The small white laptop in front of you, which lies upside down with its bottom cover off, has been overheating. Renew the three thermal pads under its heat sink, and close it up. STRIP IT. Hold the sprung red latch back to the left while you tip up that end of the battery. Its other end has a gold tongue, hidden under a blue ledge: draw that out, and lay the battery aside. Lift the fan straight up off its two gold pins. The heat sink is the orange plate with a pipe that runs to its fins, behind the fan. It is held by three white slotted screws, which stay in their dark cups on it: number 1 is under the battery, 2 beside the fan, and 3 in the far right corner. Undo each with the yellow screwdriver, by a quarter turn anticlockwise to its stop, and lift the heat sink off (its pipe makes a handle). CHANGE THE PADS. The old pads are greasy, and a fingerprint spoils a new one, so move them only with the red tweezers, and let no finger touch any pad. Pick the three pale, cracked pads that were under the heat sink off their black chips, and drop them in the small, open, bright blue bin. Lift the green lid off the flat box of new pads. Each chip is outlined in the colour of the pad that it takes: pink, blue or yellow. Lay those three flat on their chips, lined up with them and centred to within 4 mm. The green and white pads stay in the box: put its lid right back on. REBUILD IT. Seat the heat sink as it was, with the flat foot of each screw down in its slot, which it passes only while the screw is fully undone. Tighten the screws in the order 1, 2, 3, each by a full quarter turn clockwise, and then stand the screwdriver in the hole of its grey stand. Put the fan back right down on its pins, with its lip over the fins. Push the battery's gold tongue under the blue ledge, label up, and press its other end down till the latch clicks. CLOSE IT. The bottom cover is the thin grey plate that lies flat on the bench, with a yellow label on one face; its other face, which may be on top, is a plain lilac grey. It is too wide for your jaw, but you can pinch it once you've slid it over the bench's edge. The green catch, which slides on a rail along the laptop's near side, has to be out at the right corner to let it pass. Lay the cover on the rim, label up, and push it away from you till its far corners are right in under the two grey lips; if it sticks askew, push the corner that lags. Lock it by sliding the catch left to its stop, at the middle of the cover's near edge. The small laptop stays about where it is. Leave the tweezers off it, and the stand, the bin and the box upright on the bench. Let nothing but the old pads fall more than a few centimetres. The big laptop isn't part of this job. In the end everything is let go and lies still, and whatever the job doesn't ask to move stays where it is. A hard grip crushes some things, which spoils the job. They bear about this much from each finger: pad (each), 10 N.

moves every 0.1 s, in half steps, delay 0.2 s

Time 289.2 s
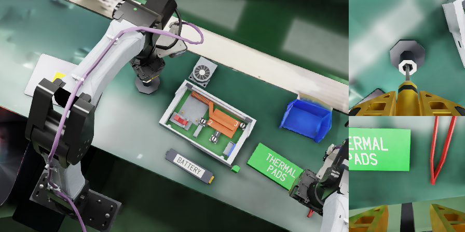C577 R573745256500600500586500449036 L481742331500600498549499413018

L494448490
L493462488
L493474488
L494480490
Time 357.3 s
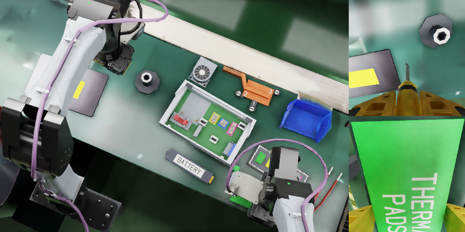C577 R552766254500600500539500592062 L464734330501600499585499448019

R499500498498500501506
hold
hold
hold
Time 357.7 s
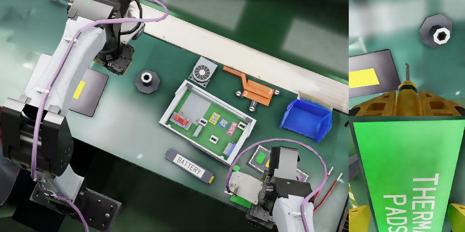C577 R552766254500600499539501592072 L464734330501600499585499448019

hold
R500488500
R500478500
R500464500
R499452503
R507434508509510501500
R516422509513520501500
R536434510526546505500
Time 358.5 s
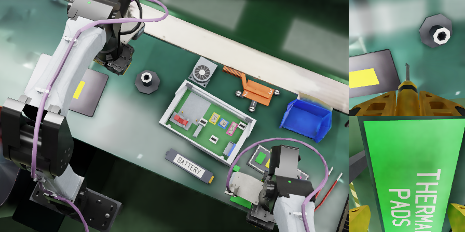C577 R552763254500600498539502592072 L464734330501600499585499448019

R552452512534570510500
R559472514543586516500
R558484516548590518500
R559490524552590518464
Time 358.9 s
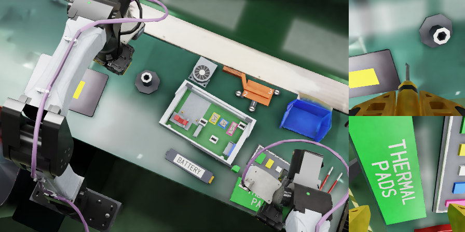C577 R560755255500599512563491577072 L464734330501600499585499448019

R564486538557592514464
R570482548563594512481
R575478550564596510500
R580474551566596509500
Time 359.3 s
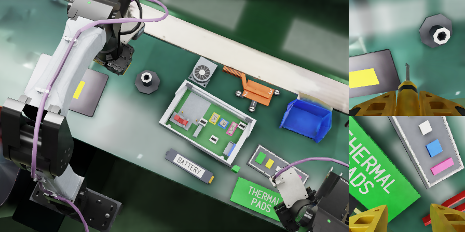C577 R569756254502595530592486537037 L464734330501600499585499448019

R585468553567598506500
R586466550566594505500
R587462548565590503500
R584462545560580500500
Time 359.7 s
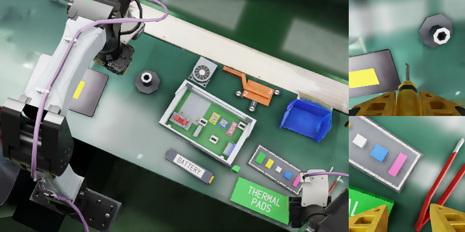C577 R578758256516588545599488488036 L464734330501600499585499448019

R582464541557574497500
R569476534545556493500
R559490524533542491500
R548492520524528491500
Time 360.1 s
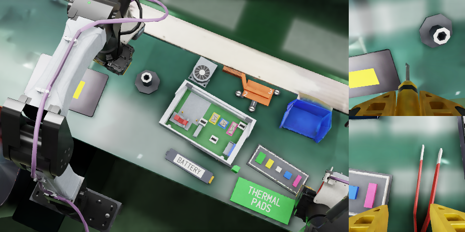C577 R585758260528579555589499455036 L464734330501600499585499448019

R541488518521520488500
R539478517518516485500
R535474514516512485500
R533472513514512486500
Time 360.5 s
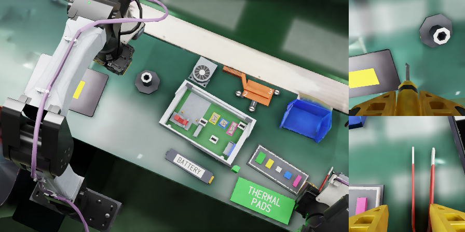C577 R586761261531577556585503448036 L464734330501600499585499448019

R530474512512510487500
R530476510512510487500
R528476511512508487500
R523480510511508489500
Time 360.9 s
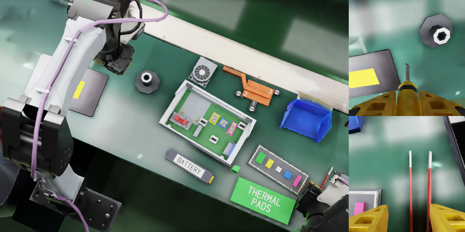C577 R587760261533576556585502447036 L464734330501600499585499448019

R518484508508506493500
R513488506506504493500
R507492502
R503496501
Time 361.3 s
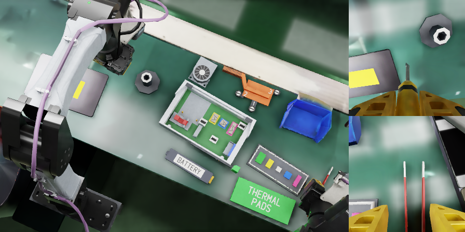C577 R590758262538572558583501444036 L464734330501600499585499448019

hold
hold
hold
R502510499
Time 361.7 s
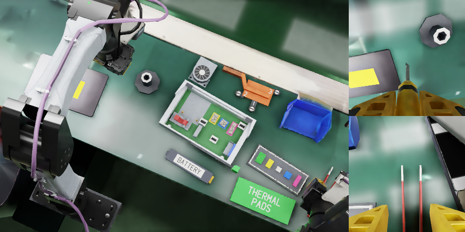C577 R591758262539571558583501444036 L464734330501600499585499448019

R504522499500502500500
R506528498
R506530500
R507518502
R507512506
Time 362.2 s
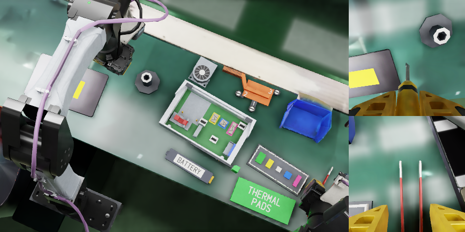C577 R591762262539572557582501443036 L464734330501600499585499448019

R504512505
R503514503
R501516502
R501514502
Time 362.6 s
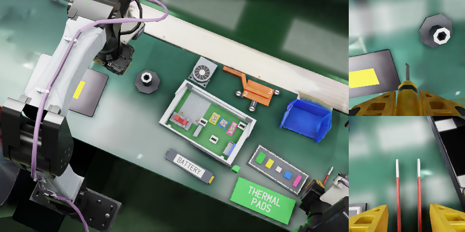C577 R591764262540571558582501443036 L464734330501600499585499448019

R501510502
R501506502
R500504500
R498506501
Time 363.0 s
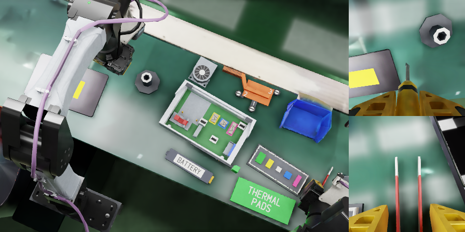C577 R592765262540571558582501443036 L464734330501600499585499448019

R497506499
R497506499
R497504499
hold
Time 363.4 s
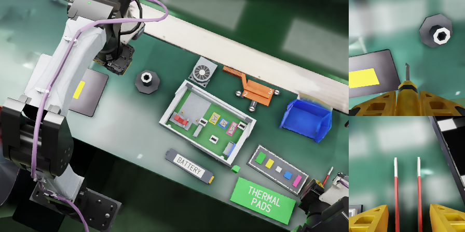C577 R592765262540571558582501443036 L464734330501600499585499448019

hold
hold
hold
R500500500500500500485
R500500500500500500485
